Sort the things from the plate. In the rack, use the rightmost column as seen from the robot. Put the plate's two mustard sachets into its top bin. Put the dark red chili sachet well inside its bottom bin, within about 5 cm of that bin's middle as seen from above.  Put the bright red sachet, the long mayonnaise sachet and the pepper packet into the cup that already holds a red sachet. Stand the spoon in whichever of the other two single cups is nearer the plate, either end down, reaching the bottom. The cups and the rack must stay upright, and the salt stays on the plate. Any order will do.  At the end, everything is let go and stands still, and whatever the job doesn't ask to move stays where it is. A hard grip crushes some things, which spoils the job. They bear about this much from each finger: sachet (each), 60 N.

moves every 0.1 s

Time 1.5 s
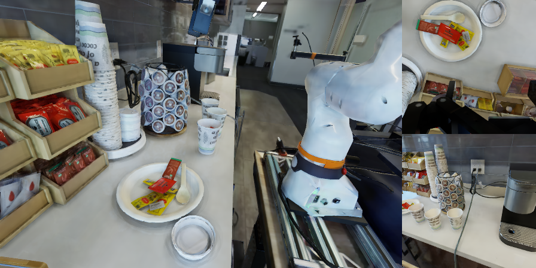C528 R499504334480597491511493401088e631450361

R496514500502495497475
R492528500503490495475
R488540499505485492478
R484547499506482491487
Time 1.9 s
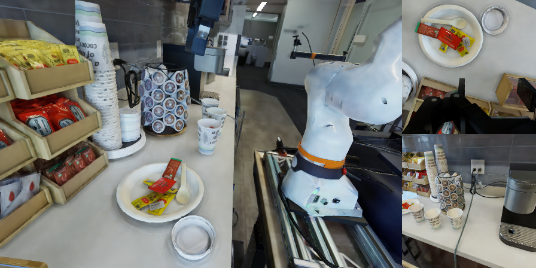C528 R499512334486599492519495402065e626448361

R483542500506483493500
R482542500506482493500
R482542500506482493500
R484537500505483493500
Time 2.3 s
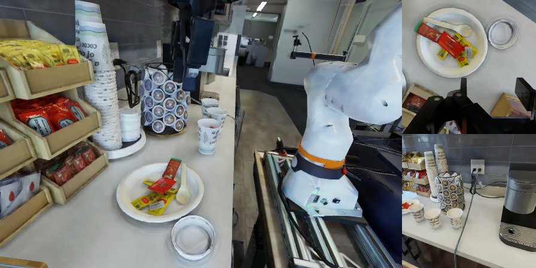C528 R495525334496600496535498406063e615444361

R483539500505483493500
R481540500506482493500
R481534500505483494500
R480536500506482493500
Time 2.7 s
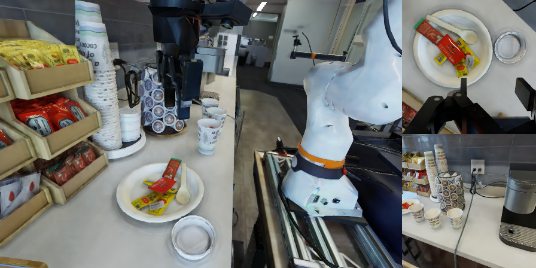C528 R493538334504600501549499413063e604442360

R480538501507481492500
R481533500506484494500
R481536500507483493500
R480538501508481493500
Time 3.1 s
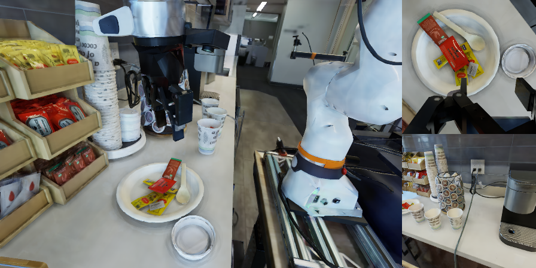C528 R490549335511599509563500422063e591441359

R482531501507484494500
R482535501508483494500
R482537502509481494500
R484530502507484495500
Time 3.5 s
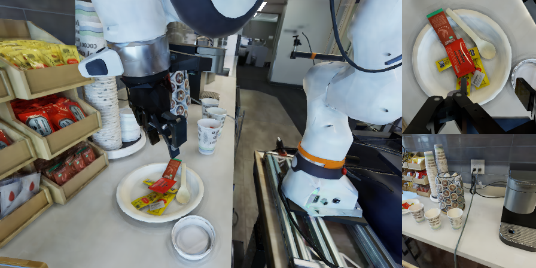C528 R487560336516597520575501433063e579442357

R484533502508483494500
R483535504509482494500
R484527503508485496500
R485528502508485496500
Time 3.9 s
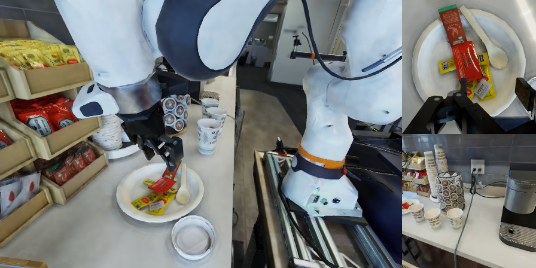C528 R486570338519593531584501446063e569445355

R486526503507486496500
R486524503507486496500
R487519502505489497500
R488516501505490498500
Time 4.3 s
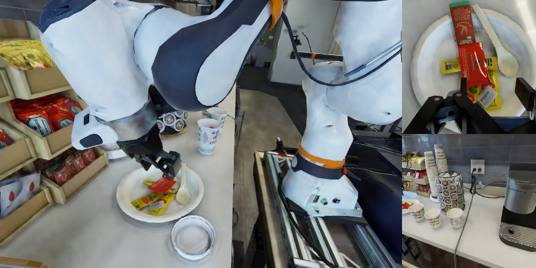C528 R484577340519590539590501456063e561448353

R488513501504491498500
R489510501503492499500
R490509500503493499500
R490508500503494499500
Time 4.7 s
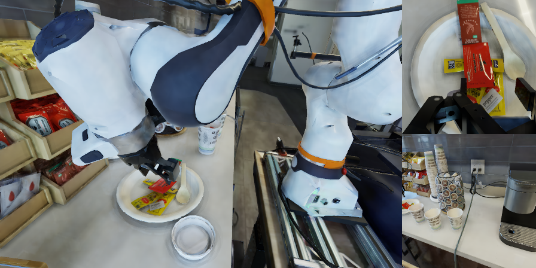C528 R483581340518588544592500461063e557450352

R491508500503494499500
R491508500503494499500
R492505500502495499500
R492502500501496500500
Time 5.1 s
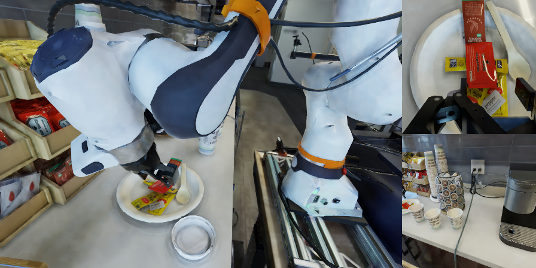C528 R483584341518587546594500465063e555451352

R493499500501497500500
R493498500
R493497500
R493498500
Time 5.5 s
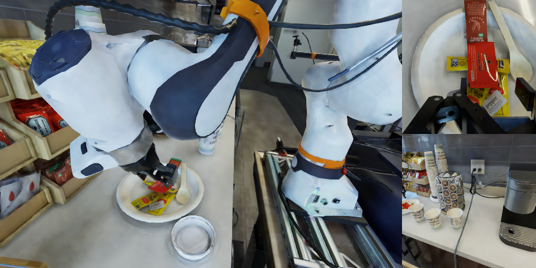C528 R482584341517587547594500466063e554451352

R495498499
R497499500
hold
hold
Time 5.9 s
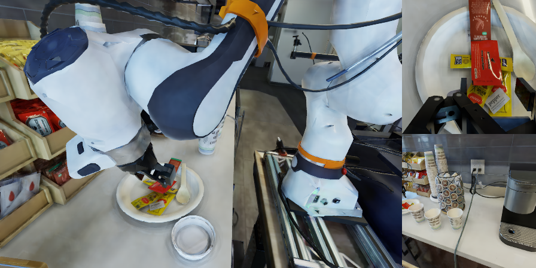C528 R481584340516587547595500468062e554452351

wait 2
R502508504
R504517508
R505524510
R505528510500500500500
R504525507
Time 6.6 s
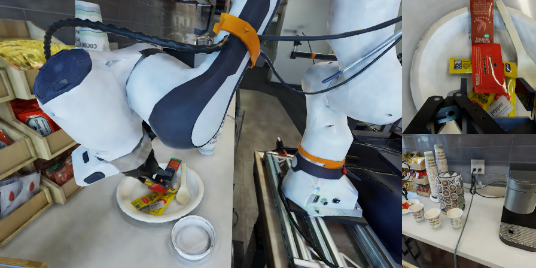C528 R481589343518585549595498469063e551453351

R503521505
R503515503498501503500
R502511502498501503500
R502507501498501503500
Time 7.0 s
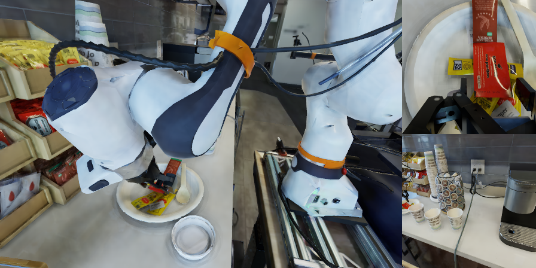C528 R482593344518585549595498470063e549455351

R502505500499502503500
R502504500499502503500
R502504500499502503500
R502503500499502503460
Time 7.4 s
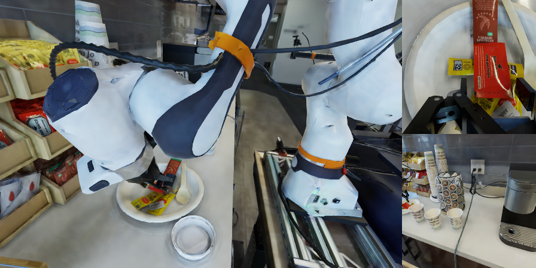C528 R482593344517585549595498470061e548455351

R502503500498502503460
R503503500499501503460
R503501501499501502460
R502499501499501501460
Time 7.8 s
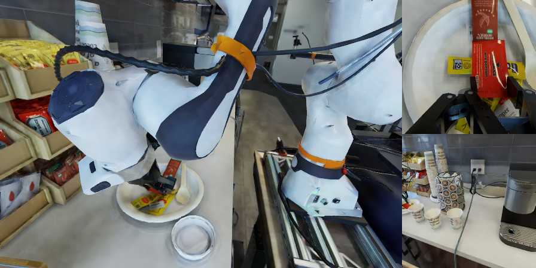C528 R482594344516586548595500469041e549455351

R502499501499500501460
R502499501499500500460
R502499501499500500460
R502499500
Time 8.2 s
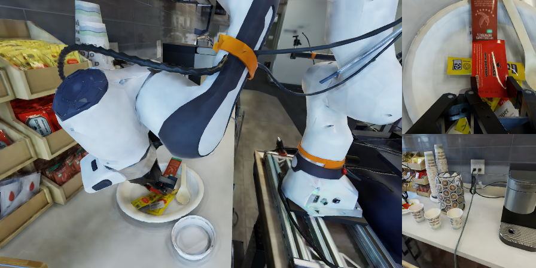C528 R482594344516586548595500468041e549454351

hold
hold
hold
R500492499
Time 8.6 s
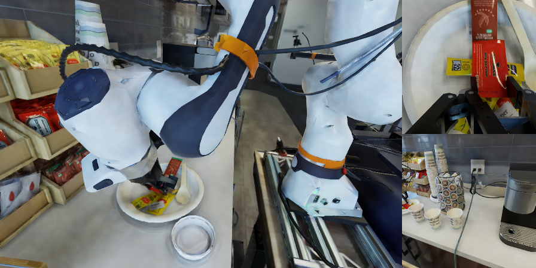C528 R482594345516587548595500468041e550454352

R500485499
R500468499
R501452499
R503456500
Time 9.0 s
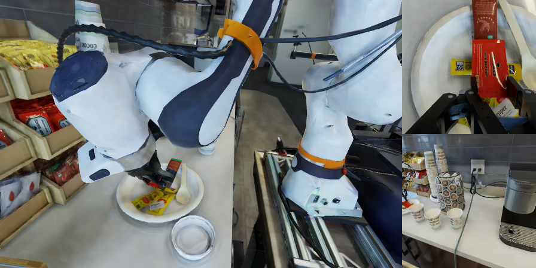C528 R481588344514587547595502468041e553452352

R504467500
R505482500
R507493501501500497490
R506497501501500496490
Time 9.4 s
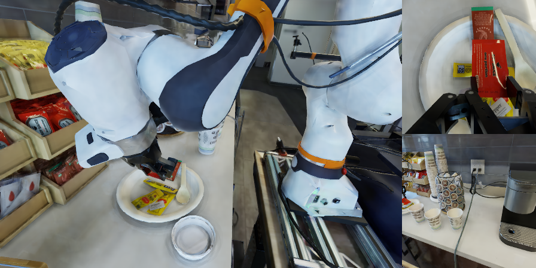C528 R482582344514587547595502468041e557449353

R504497500501500497490
R501497499
R498497499
R497498499
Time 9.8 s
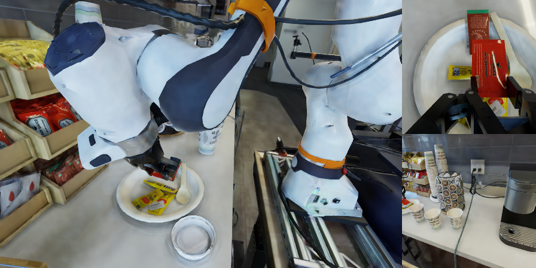C528 R483582344516586548595500468041e557449353

R496498499
R497499499
hold
hold
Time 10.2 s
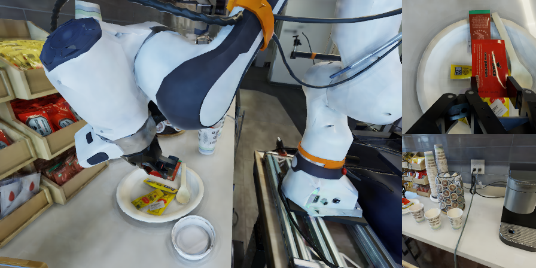C528 R482581344516586548595500468041e557449353

hold
hold
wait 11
R502491509494500502490
R504481519488501504490
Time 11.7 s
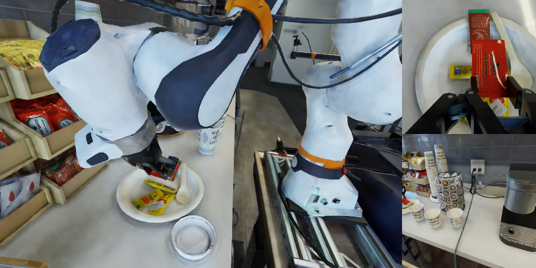C528 R482581344517587546595499468041e559449353

R506468531481501507490
R510457542477501510490
R515451547475500513490
R519449547474500514490
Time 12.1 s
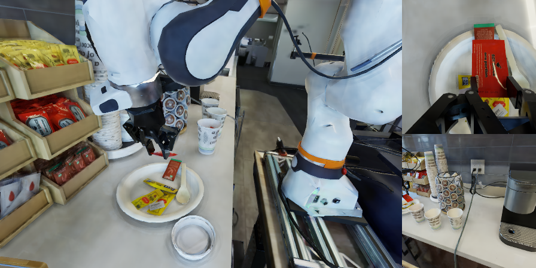C528 R482571355513596525594496465041e572444359

R521451545474500515490
R521453543474500515490
R521456541474501515490
R521459540475502515490
